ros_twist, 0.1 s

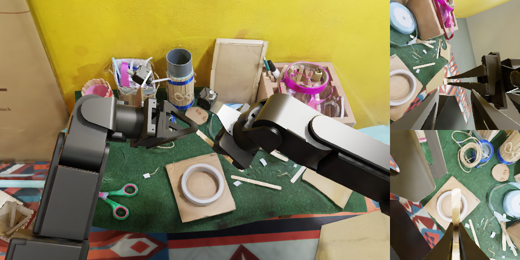R 493 -17 182, 26 37 -89, 80 -59 -1, 7. L 513 47 220, 3 -93 -37, -30 -36 88, 42. Camera 184 93 738, 53 -10 -84, -10 -99 6

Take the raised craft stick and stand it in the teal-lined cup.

right_twist: {linear: {x: 0.000, y: 0.000, z: 0.000}, angular: {x: 0.03, y: 0.00, z: 0.00}}
right_gripper: {position: 0.000}
left_twist: {linear: {x: 0.001, y: -0.050, z: -0.016}, angular: {x: 0.00, y: 0.00, z: 0.00}}
left_gripper: {position: 0.042}
